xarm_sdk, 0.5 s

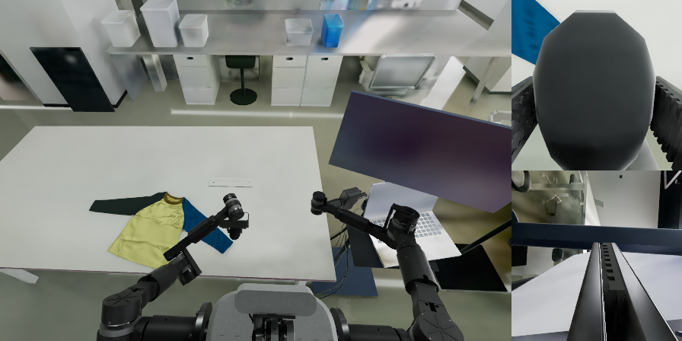R 665 -481 284, 41 -91 -11, 5 -10 99, 0. L 496 168 185, 0 0 -100, 1 -100 0, 60. Camera -71 23 1336, 64 4 -77, 4 -100 -1
right.set_servo_cartesian([664.7, -480.6, 283.9, 96.4, 0.3, 24.4])
right.set_gripper_position(0)
left.set_servo_cartesian([495.8, 167.7, 185.2, -179.9, 0.2, 0.4])
left.set_gripper_position(633)

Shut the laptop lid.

right.set_servo_cartesian([659.7, -505.1, 286.7, 97.1, 0.5, 24.0])
left.set_servo_cartesian([495.7, 165.1, 185.3, -180.0, 0.0, 0.0])
left.set_gripper_position(579)
